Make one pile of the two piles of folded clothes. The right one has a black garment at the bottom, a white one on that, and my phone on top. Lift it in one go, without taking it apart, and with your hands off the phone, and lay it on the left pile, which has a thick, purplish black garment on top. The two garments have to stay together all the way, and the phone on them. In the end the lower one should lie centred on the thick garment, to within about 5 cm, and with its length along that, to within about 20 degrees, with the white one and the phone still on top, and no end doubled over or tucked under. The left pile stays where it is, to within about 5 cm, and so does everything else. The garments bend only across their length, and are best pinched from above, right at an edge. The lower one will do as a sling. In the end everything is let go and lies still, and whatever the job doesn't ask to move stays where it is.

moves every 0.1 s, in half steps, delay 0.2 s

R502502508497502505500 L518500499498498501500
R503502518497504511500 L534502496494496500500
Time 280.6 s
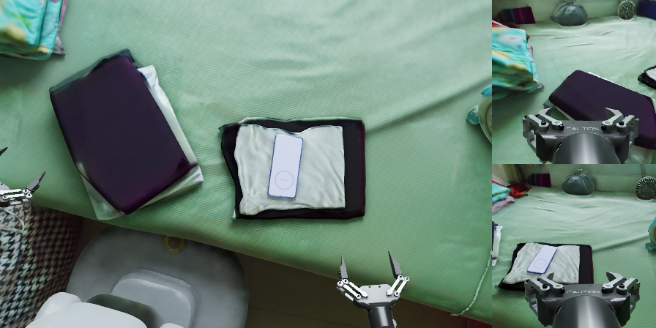C587 R562760217495558582600499506101e491703109 L377763270544560567584499446101e309664154

R505502532495506518489 L565498493489494499489
R507506538492510523489 L579500493487492500489
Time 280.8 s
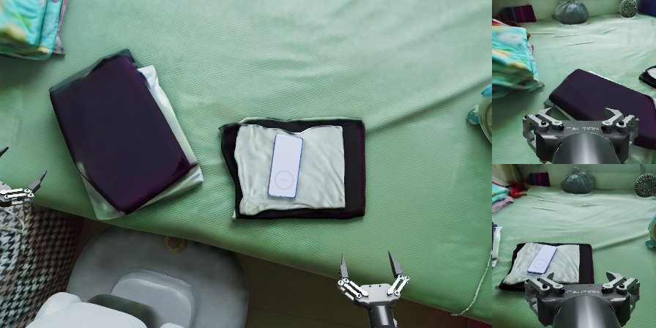C587 R562760218495558581600502505101e491703109 L378764270542562566585499447101e310666154

R509506545492508523484e547508525 L598496491485490498484
R508508548491508526490e553506530 L600500491483490499489
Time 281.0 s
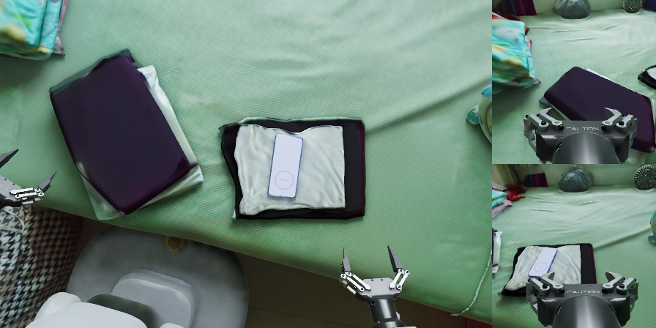C587 R563761221493560580599510502095e495704112 L384764269540565565586497449095e312670155

R509512545489506524485 L606496491482490497485
R510512547490506524490 L602500490481490499490
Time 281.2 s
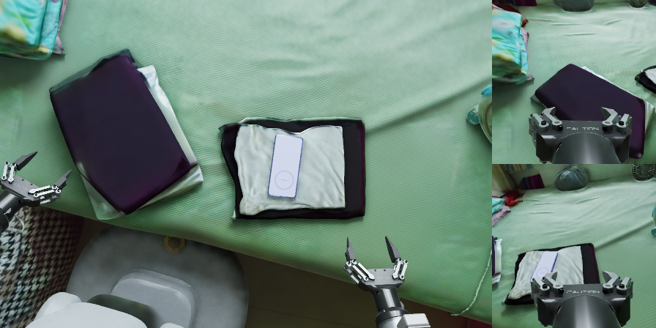C587 R564761225490562578598519498086e499705115 L393765268537569562588495453086e315677155

R510514547488504522485 L604500492479490500485e565592537
R509516545487502521490 L602502492477488501490e551584570
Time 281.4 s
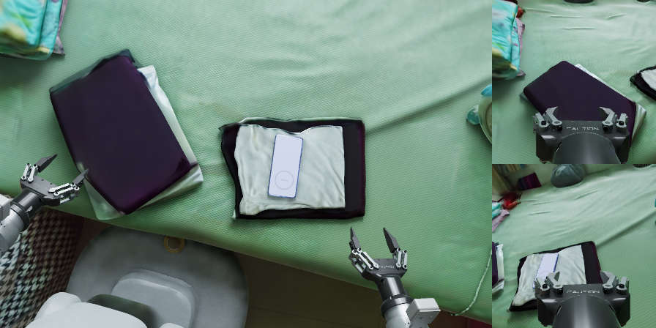C587 R565763230486564576596528495078e505706119 L403766267534574558590492458078e321686157

R509518545486498517485 L602502490475490501485
R509522543483498513490 L602506486473492502490
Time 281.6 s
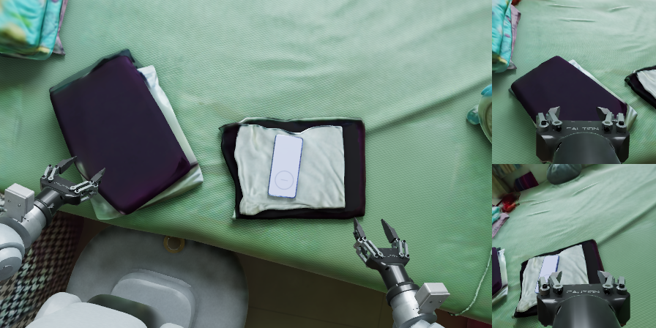C587 R565764233483565574594534492072e509707122 L410766266531578555592490462072e327693159

R510524541480496510485 L595514488473492506485e557560633
R507544523471492509490e662378512 L595518488471490507490
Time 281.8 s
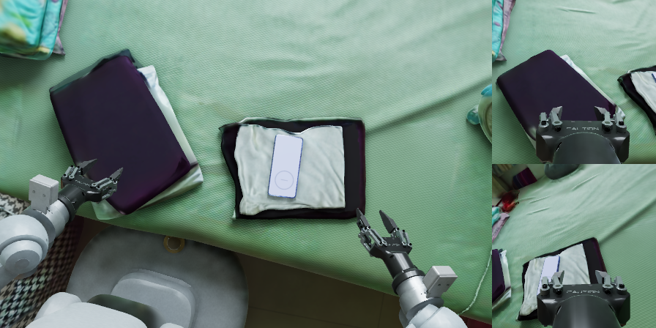C587 R566765238478568570592539491063e515707127 L421767265529583548594487467064e331701170

R505552517470488505485e626402550 L595518490471490507485
R509544524473488502490 L595520488471490507490e621546574
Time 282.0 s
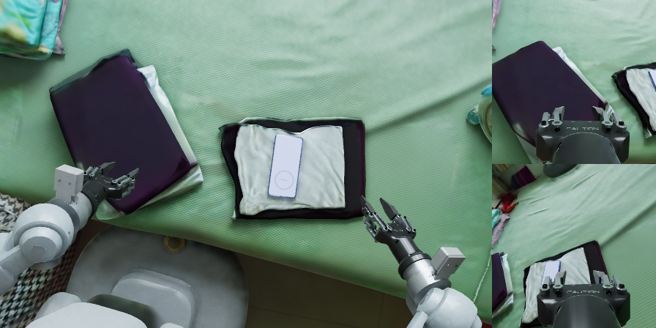C587 R567766245474570566589543489052e534694126 L433768264524589538595485474053e340710186

R513538528476488497488 L591524491473490508487e573506643
R513538528477488494492 L589528490473490508492
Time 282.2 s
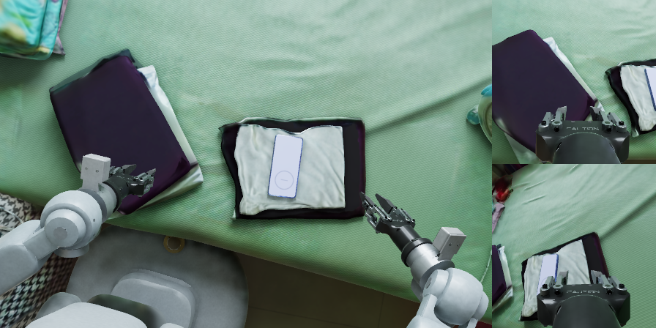C587 R567771247470576558589544489044e546684132 L443769262521593529597485479045e352715195

R511542524476488490495 L575534498480490510495
R515542521477486486500e540456590 L568542498486490510500e572470606
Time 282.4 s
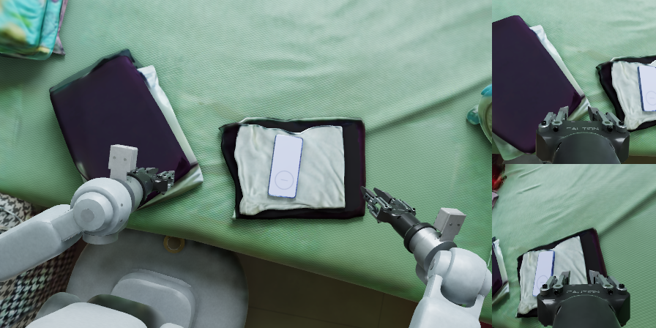C587 R568775250468581550590542489037e553679140 L454771260520596519597483485037e359715211

R514542519480484483500 L579548486493490504500e579492547
R512542519483486480500 L578548495501488502500
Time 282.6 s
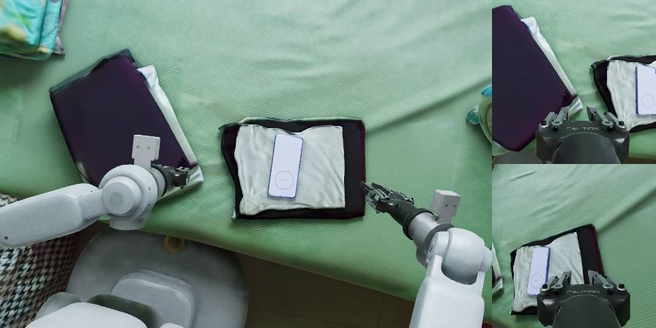C587 R569779253469585541592538490034e557674149 L462774261516598514598485490035e364711228

R505542515488488481500 L564554491508488498500
R501538510492488481500 L555554496517490495500e537504497
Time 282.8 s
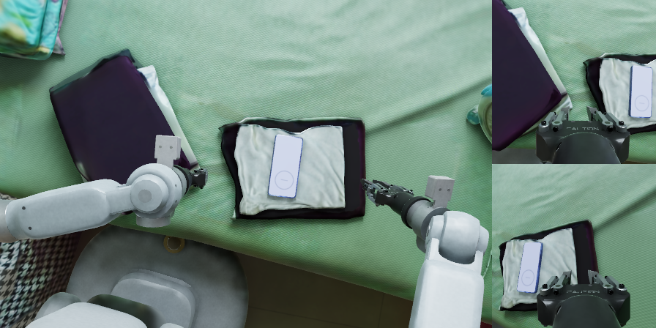C587 R570784254473590534595531493034e560672157 L471778260515598513599486494035e372710232

R502530506495492485500 L533552490515494495500e518500503
R499522504497494489500 L520540496513496496500
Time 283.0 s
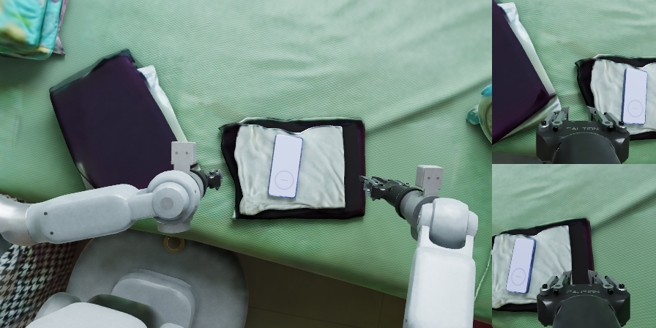C587 R571788256478593529597524496034e560672162 L478783260516597519599484498035e378711231

R497510503498496494500e503492511 L504522501506496500500
R494504502e504490507 L500510494
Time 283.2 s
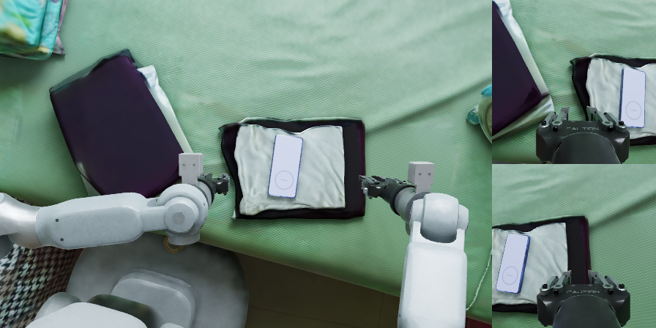C587 R571790256481594528598520497034e559673163 L481787259518596523598482499035e379711231

hold
hold
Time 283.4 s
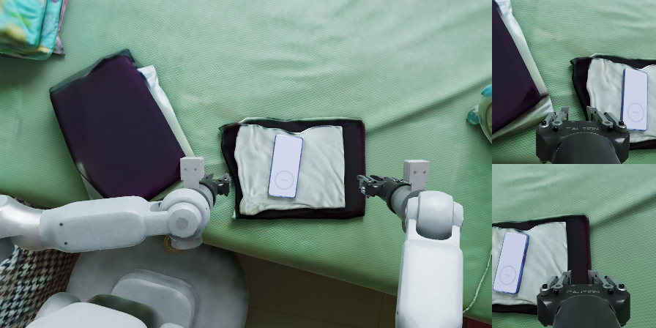C587 R571792256483595527598518498034e559673164 L482790259518595526598482500035e380712230

hold
hold
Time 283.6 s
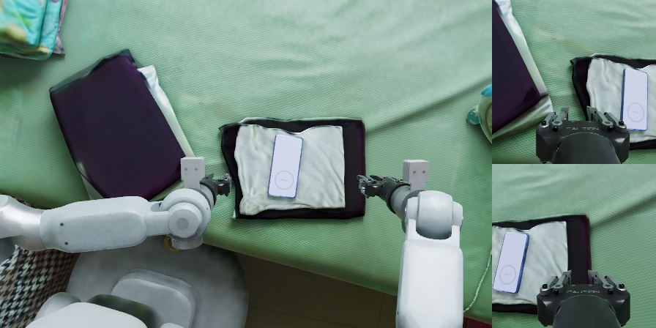C587 R571792256483595527598518499034e559672165 L482790259518595526598482500035e380712230

R507512510 L503514510500502500500
R512528517 L507528517
R505528515 L502530514
R507528508 L502528508
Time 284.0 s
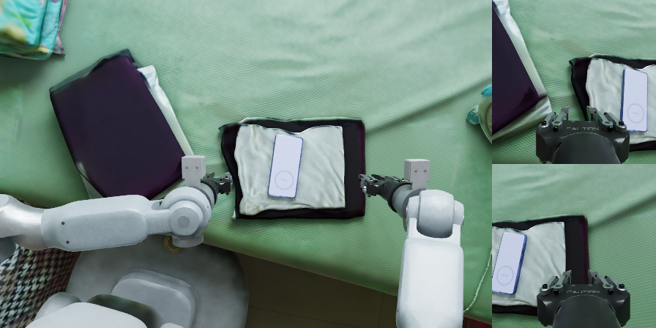C587 R572792257484595527598517499034e559673165 L483790259518595526598481499035e381712230

R507528508 L502526508e505492517
R502528508e494502529 L500526508e504490520
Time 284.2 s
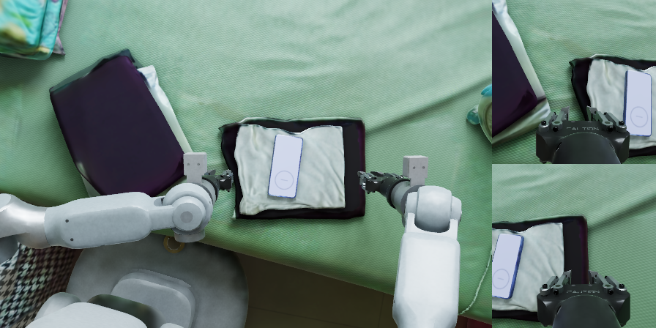C587 R572795259483595527598518499034e558675169 L483793261518595526598482499035e382712231

R504522505e497498526 L498522509
R507520502499502498500 L497524503
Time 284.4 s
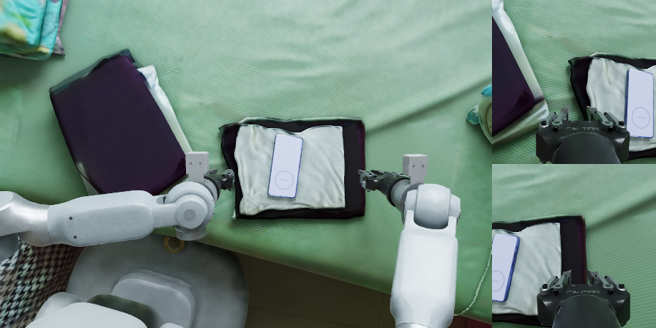C587 R573799260483595527598518499034e557676172 L484796262518595526598481499035e383711232

R501516504 L502516501
R496518501 L500518500
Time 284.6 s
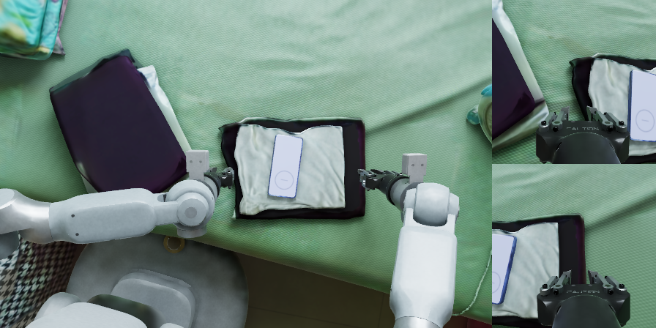C587 R574801260484595527598517499034e556676174 L484799263518595526598482499035e383710233

R498520501 L500520500e500496508
R498524499 L498522499e501494510
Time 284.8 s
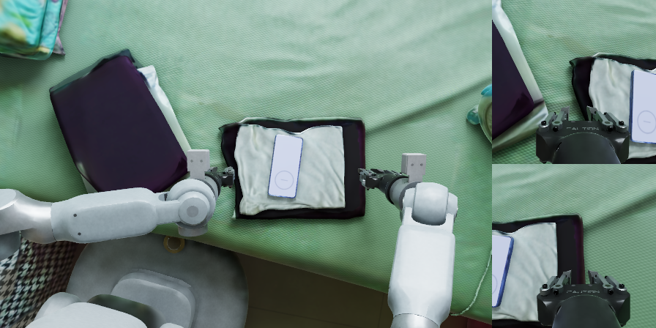C587 R574802261484595527598517498034e556677175 L484800263518595526598482499035e384710233

R498518499e495502518 L499516502
R498512499e496498516 L498512499
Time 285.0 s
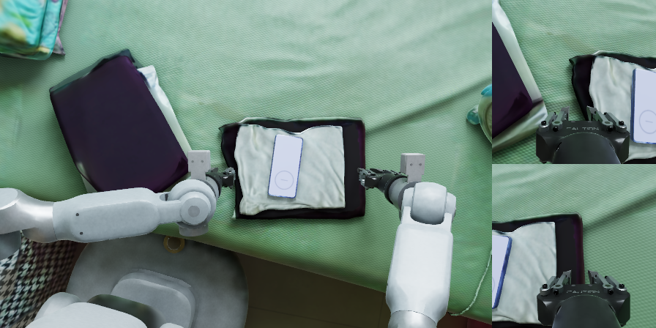C587 R574804261484595527598517498034e555678176 L484802263518595526598482499035e384710233

R502510499 L499510498
R500512500 L499510498
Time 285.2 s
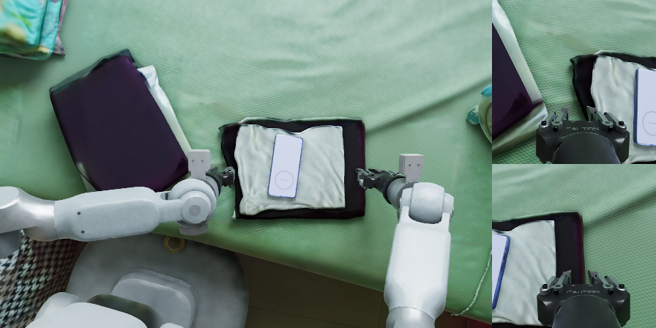C587 R573805261484595527598518498034e554678177 L484804263518595526598482499035e385710234

R497510497 L499510498
R496506495 L499510496
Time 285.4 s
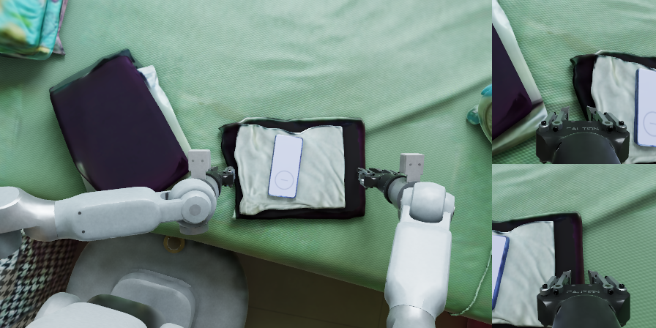C587 R574806261483595528598518498034e554678178 L484804263518595526598482499035e385710234

R496506495 L497510497
R496506493 L494508495
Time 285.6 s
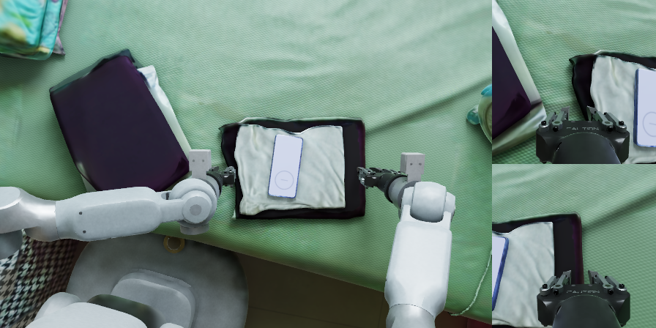C587 R574806262484595528598518498034e554678179 L484804264518595526598481499035e385710234

R496506493 L493508496
R496506493 L493508496
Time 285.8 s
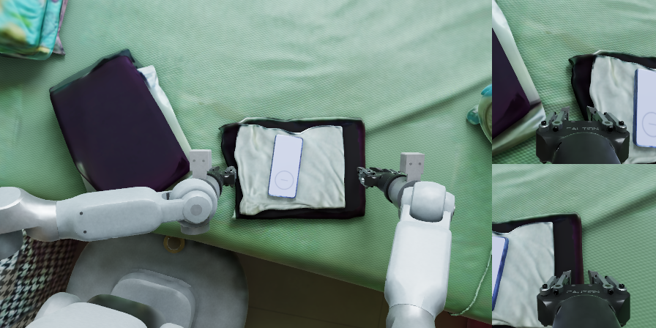C587 R574806262484595528598518498034e554678179 L485805264518595526598481499034e385710234

R496506493 L493508496
R496508493 L493508496
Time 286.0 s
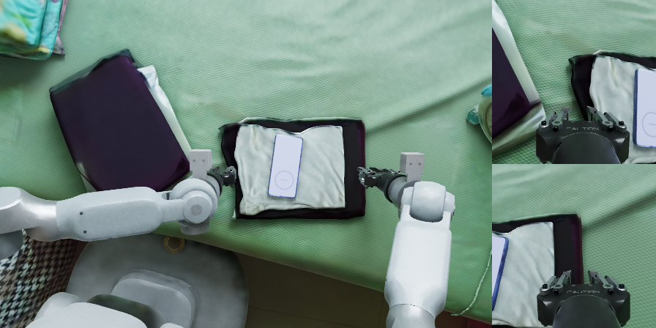C587 R574805262484595528598517498034e554678179 L485805264518595526598481499034e385710234

R496508493498500501465 L493508496500502500466
R496510493498500501465 L493510496500502500466
R502510491498498499477 L488510495499500502477
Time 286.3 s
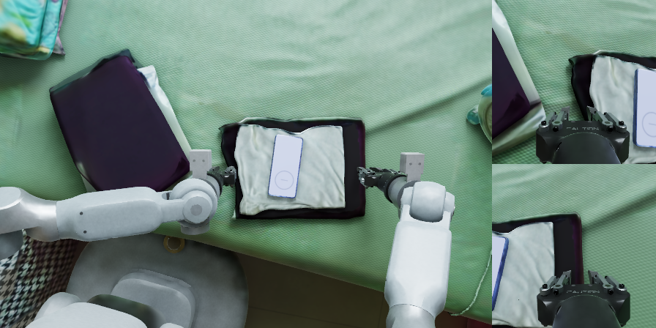C587 R574805262483595528598518498028e554678179 L485804264519595526598481499029e385710234

R499510490498498499491 L494508493499500502491
R499510490498500499491 L494506493501500502491
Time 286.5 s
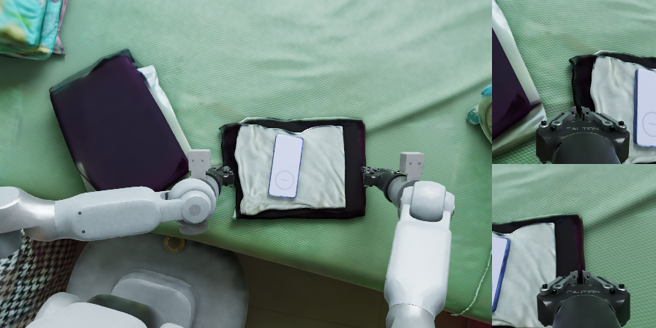C587 R573805262483594528598518498010e554678179 L484804264519595526598481499010e385710234

R499510490498500499491 L494506493500502500491
R499510490 L494506493
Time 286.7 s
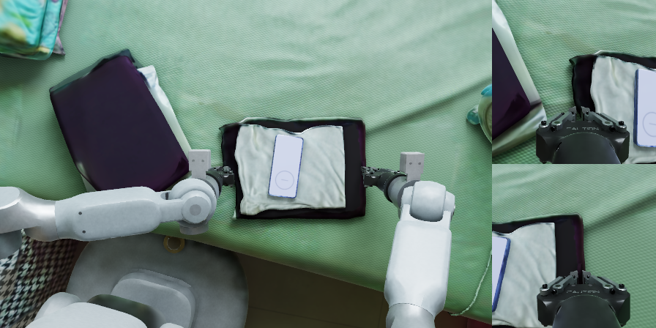C587 R573805262483594528598518498009e554678179 L484804264519595526598481499010e385710234

R499508490 L494508493
R499506490 L494508493
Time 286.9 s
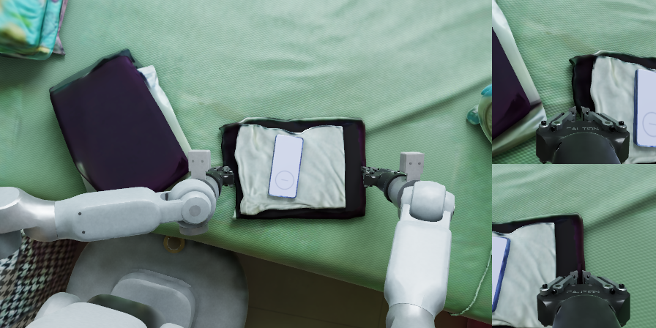C587 R573805262483594528598518498009e554678179 L484804264519594527598481499010e385710234

R499506490 L494510493
R500500500500500500491 L500500500500500500491
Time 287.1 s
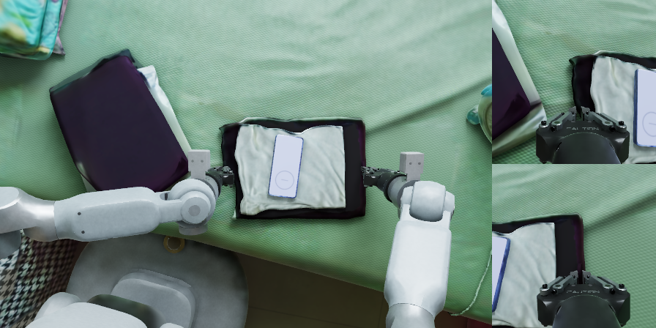C587 R573805262483594528598518498009e554678179 L484804264519594527598480499010e384710234

hold
hold
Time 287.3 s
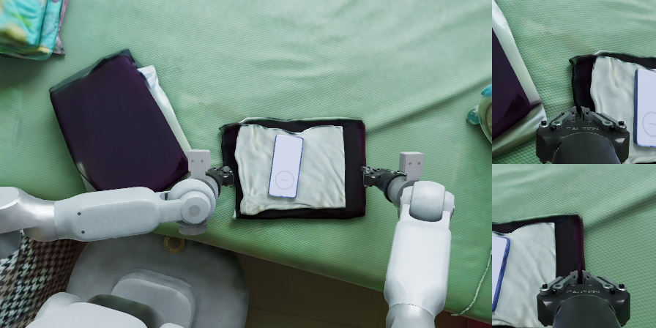C587 R573805262483594528598518498009e554678178 L484804264519594527598480499010e384710234

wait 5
R498482499 L502484499
R494464500 L504466499
R480434502 L513434500
R470414503 L519412501
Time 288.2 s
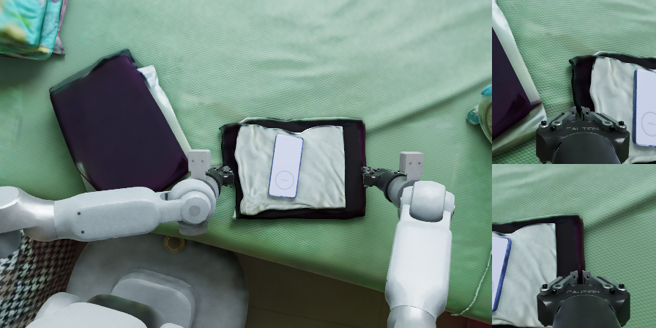C587 R573803262484595528598518498009e555677177 L484803264519595527598481499010e384710234

R462398507 L509396502
R465392508 L490394503
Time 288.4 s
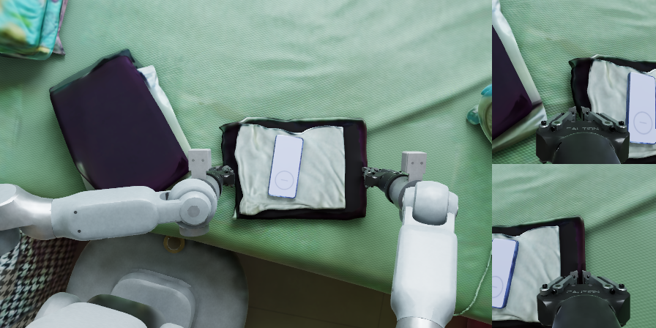C587 R573799262484595528598517497009e557674174 L485798264518595527598481499010e384709235

R466392512 L474398510
R470398511503500497491 L464404513501504498491e457466544
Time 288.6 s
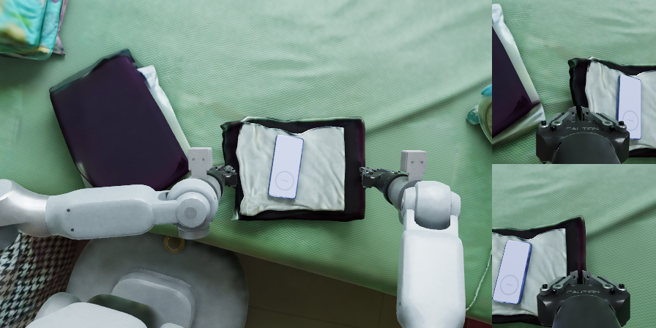C587 R567787262483595527598519497009e562667168 L486785264519595526598481499010e383707238

R465424508501502498491 L460428514e456460547
R464444507e512440498 L462448513502506499491
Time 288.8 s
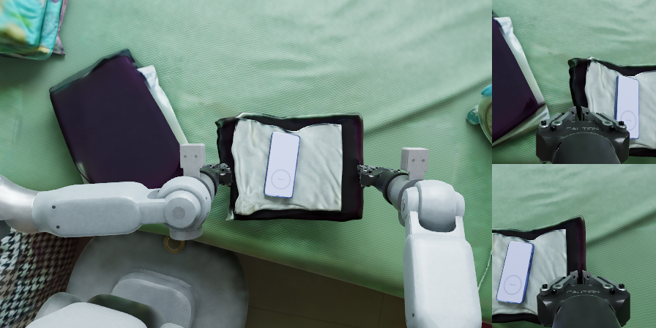C587 R565779262483595528598519497009e565659167 L484777264519595526598481499010e381706240

R480470502 L478474504
R501486502 L491490505
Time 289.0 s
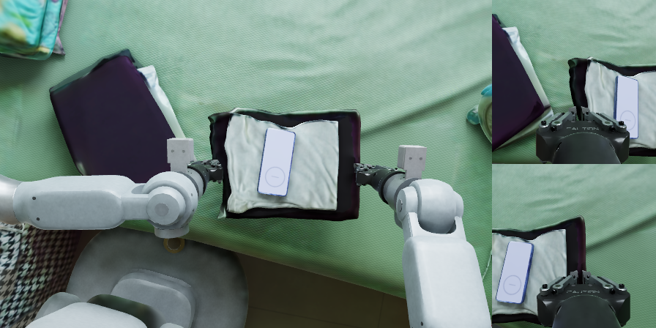C587 R561771263483595528598519495009e567651167 L480769266520594526598480498010e376702245

R509496502 L499496502
R509496502 L497498503
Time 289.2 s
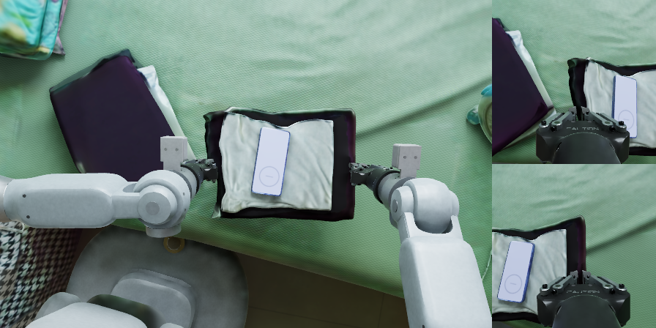C587 R557768263483595528598519496009e567647167 L477767266520594526598480496010e373700247

R507496504 L497498503
R507496504 L497498503
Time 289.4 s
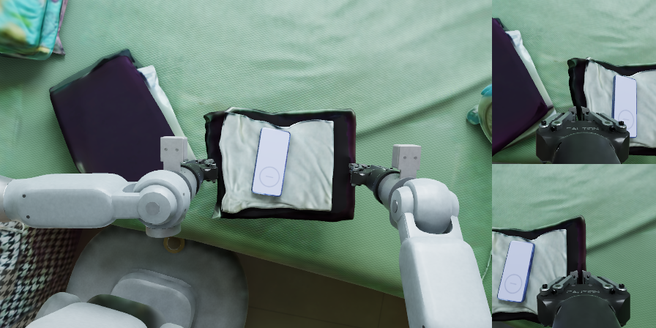C587 R558768263483595528598519496009e567647167 L477767266521594526598480496010e373700247

R507496502
R507498502
R504498501
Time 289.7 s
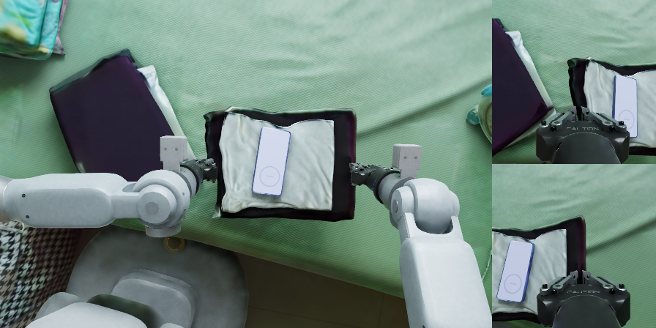C587 R558768263483595528598518496009e567647167 L477766267521594526598480496010e373700247

hold
hold
